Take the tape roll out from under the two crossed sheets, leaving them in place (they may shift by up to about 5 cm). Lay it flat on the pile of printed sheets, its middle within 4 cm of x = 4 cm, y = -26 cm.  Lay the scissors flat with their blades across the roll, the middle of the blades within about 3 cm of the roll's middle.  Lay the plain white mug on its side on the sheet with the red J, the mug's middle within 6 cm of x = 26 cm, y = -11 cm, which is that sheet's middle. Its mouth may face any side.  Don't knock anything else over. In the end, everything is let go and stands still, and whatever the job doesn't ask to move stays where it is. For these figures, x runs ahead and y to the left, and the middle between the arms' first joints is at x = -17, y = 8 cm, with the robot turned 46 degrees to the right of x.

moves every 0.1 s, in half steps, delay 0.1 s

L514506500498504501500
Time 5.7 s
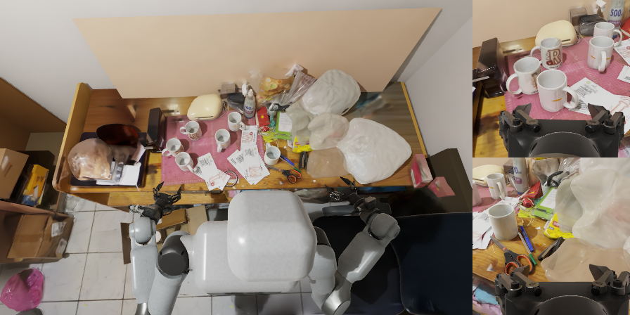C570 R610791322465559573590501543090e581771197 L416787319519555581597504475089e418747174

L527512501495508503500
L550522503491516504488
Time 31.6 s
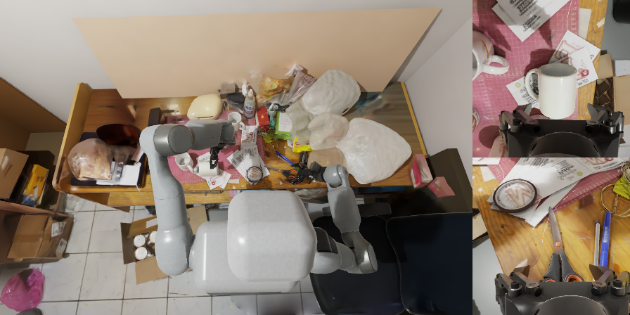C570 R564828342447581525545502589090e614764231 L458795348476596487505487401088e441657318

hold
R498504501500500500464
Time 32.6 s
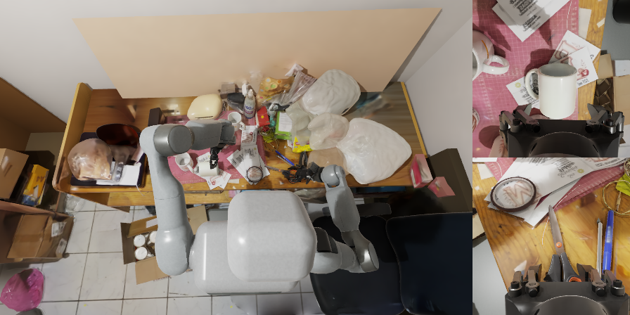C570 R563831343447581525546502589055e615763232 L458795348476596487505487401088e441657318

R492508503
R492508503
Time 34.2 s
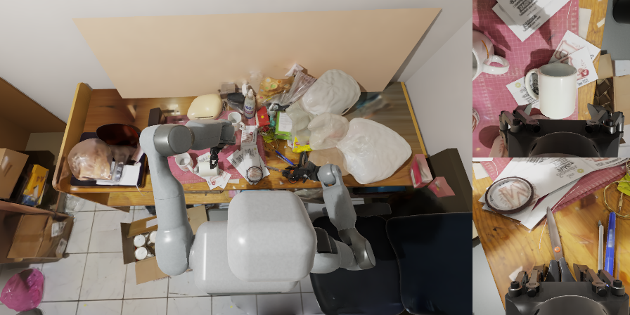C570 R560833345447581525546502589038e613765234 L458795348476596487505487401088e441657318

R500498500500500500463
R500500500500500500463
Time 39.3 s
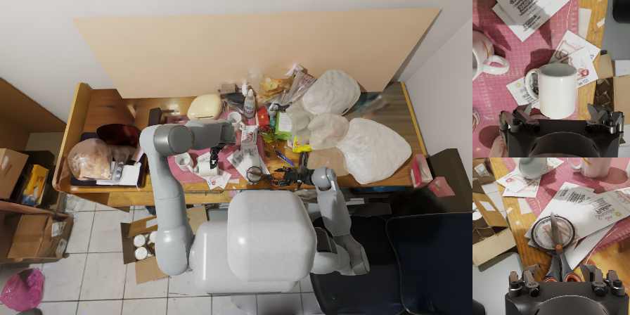C570 R543818334437575520535504594070e609767229 L458795348476596487505487401088e441657318

R540464488501500497513e560438489
R526490488498498494508
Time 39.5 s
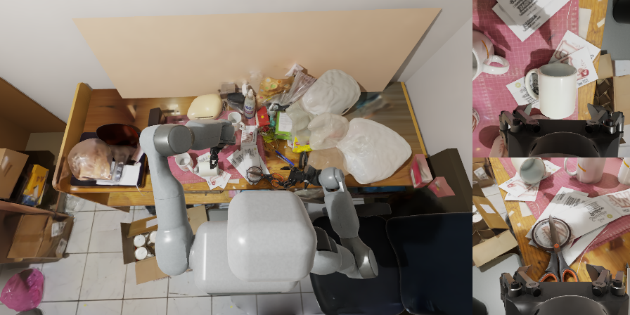C570 R548812333437575521536504593084e614762227 L458795348476596487505487401088e441657318

R514498496
R503500498
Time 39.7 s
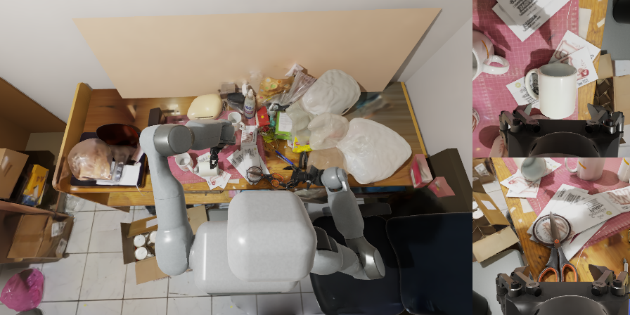C570 R550811332438576521535503593088e617759227 L458795348476596487505487401088e441657318

hold
hold
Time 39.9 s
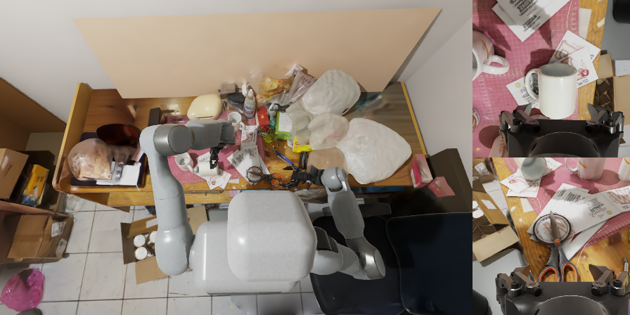C570 R550811332438576521535503593089e617759227 L458795348476596487505487401088e441657318

hold
hold
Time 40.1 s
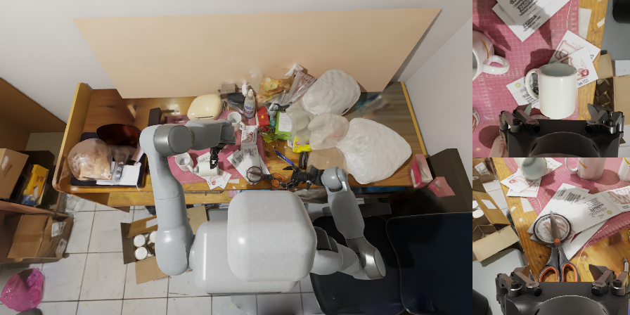C570 R550811332438576521535503593089e617759227 L458795348476596487505487401088e441657318

hold
hold
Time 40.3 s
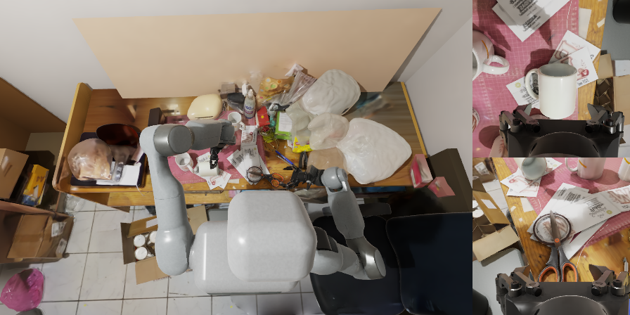C570 R550811332438576521535503593089e618759227 L458795348476596487505487401088e441657318

hold
hold
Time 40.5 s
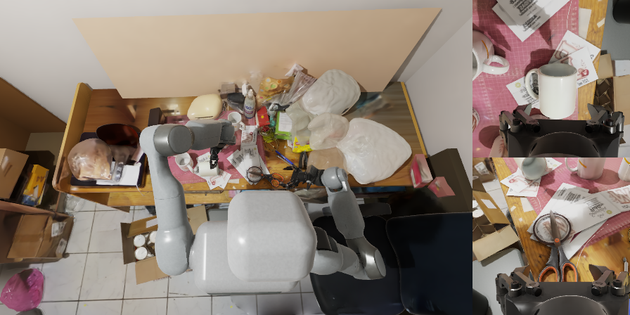C570 R550811332438576521535503593089e618759227 L458795348476596487505487401088e441657318

hold
hold
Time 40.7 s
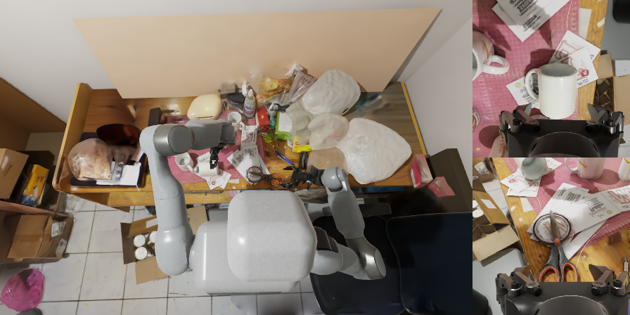C570 R550811332439576521535503593089e618759227 L458795348476596487505487401088e441657318

hold
hold
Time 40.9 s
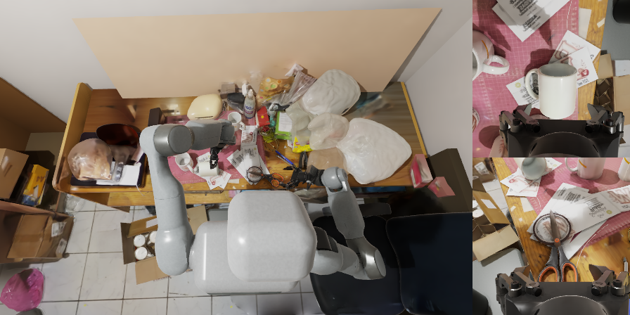C570 R550811332439576521535503593089e618759227 L458795348476596487505487401088e441657318

done
